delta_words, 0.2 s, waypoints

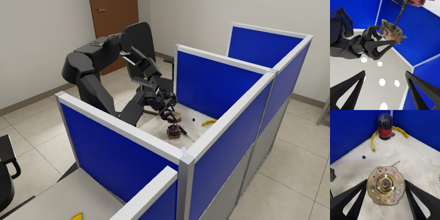R 50 762 1060, 72 69 4, 6 0 -100, 84. L 28 736 1186, 31 -39 -86, 90 41 14, 94. Camera 912, 0 56 83, 100 0 0

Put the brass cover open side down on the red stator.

R down 4 near 6 cw 1 tipleft 2 close 24 L tipaway 0 open 1
